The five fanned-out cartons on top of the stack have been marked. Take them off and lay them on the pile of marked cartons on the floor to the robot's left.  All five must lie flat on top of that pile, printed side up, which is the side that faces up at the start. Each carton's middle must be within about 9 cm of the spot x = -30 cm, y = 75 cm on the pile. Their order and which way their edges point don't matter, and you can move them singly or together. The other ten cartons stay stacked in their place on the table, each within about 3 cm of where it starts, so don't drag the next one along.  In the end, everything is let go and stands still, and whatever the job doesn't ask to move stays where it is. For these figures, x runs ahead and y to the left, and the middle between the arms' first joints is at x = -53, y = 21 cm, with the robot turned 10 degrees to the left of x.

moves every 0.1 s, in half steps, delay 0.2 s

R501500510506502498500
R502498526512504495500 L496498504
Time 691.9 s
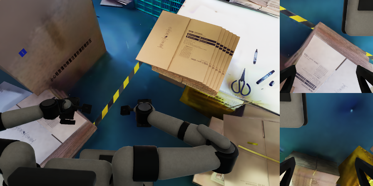C563 R496725328499600503504497600089e549639270 L408724331500600499495499400090e349637282

R501498550524508493500 L496498504
R496500566532508492500 L496498504
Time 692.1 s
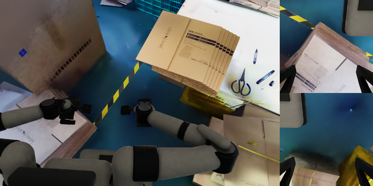C563 R497724329501600506505494600089e549639271 L408724331500600499495499400090e349637282

R498502574537510490500e482524539 L498498502
R501500580539512488500e480526543
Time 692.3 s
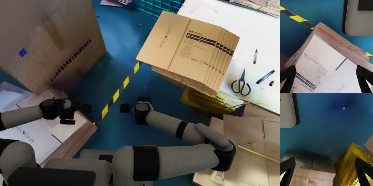C563 R496725335503599516507484598089e548642273 L408724331500600499495499400090e349637282

R499496580539512488500
R495496582539510488500
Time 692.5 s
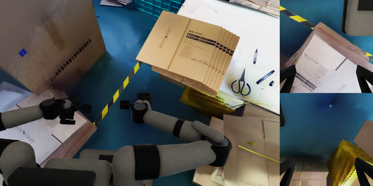C563 R497725342509595529511471595089e547645277 L408724331500600499495499400090e349637282

R499502578537510488500
R498502574537512488500
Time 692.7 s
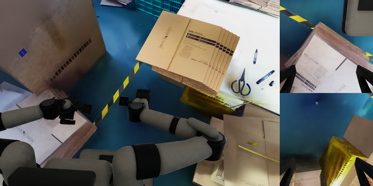C563 R497724350514590542512457589089e545649281 L408724331500600499495499400090e349637282

R497498578539512490500
R494500576539510490500
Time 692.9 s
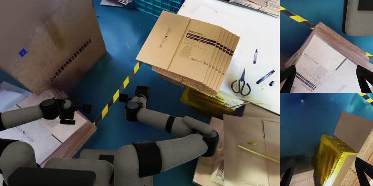C563 R497725358520583552514445583089e543655284 L408724331500600499495499400090e349637282

R496502574537512490500
R496502574537512490500
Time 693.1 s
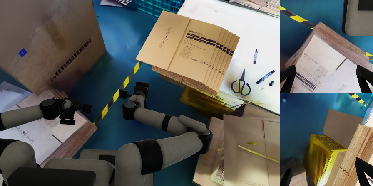C563 R497725366524574562514434574089e540662287 L408724331500600499495499400090e349637282

R494498576539512490500
R496500572537512488500
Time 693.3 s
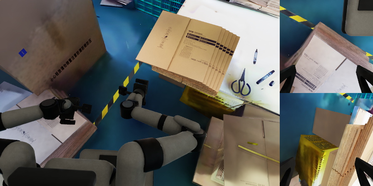C563 R497725373529564571514424564089e536669289 L408724331500600499495499400090e349637282

R496502572537512488500e441564523
R494500572537512490500
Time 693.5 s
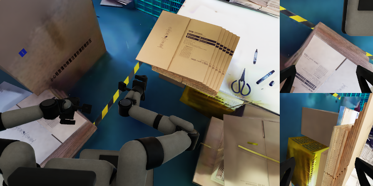C563 R497725381535553577513416552089e531676291 L408724331500600499495499400090e349637282

R490498571536510492500
R488500561532508492500
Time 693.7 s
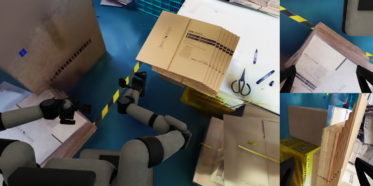C563 R498725388541541582511409540089e525682293 L408724331500600499495499400090e349637282

R490502543524506495500
R492500535520506495500e446550497
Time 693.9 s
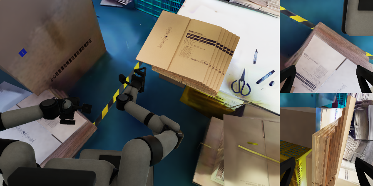C563 R497724395544530585509405529089e519687294 L408724331500600499495499400090e349637282

R496496532518506495500e448546495
R494508526512506497500
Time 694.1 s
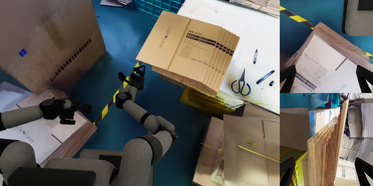C563 R497723399547521586507402520089e514691294 L408724331500600499495499400090e349637282

R493508520510504497500
R493500518510502497500
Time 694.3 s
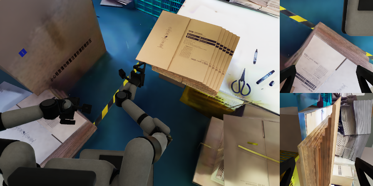C563 R497724401549517586506402516089e510695294 L408724331500600499495499400090e349637282

R499492516508502498500e470524494
R499492514508502498500e469526490
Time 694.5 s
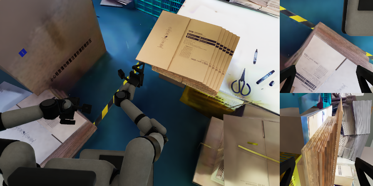C563 R496725403549515586506401514089e507696294 L408724331500600499495499400090e349637282

R496508508504502502500
R493506510506502500500
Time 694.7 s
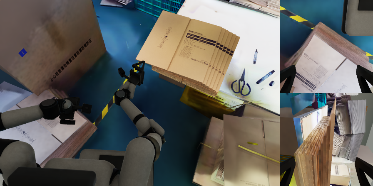C563 R497723405550511586505401510089e503699294 L408724331500600499495499400090e349637282

R497498512508502498500
R501494510e472516494
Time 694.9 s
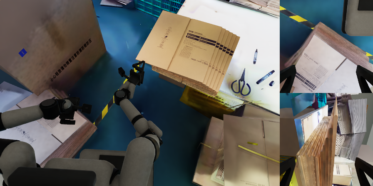C563 R496725406550509586505400508089e501700294 L408724331500600499495499400090e349637282

R498496504e479516491
R498510496
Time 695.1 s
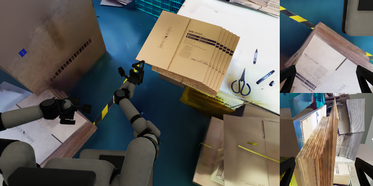C563 R497723407551506586503400506089e499701293 L408724331500600499495499400090e349637282

R496502498
R498496502
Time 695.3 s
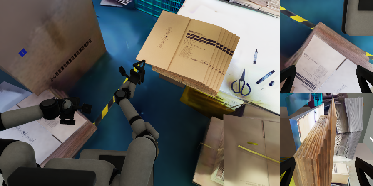C563 R498725406551507585503400506089e498702293 L408724331500600499495499400090e349637282

R498496502
hold
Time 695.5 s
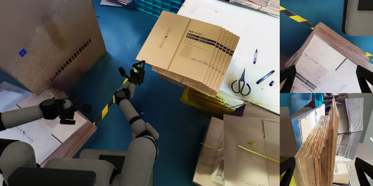C563 R497724406551507586503400506089e498702293 L408724331500600499495499400090e349637282

hold
R507500510502506500484
R515498521504510498484
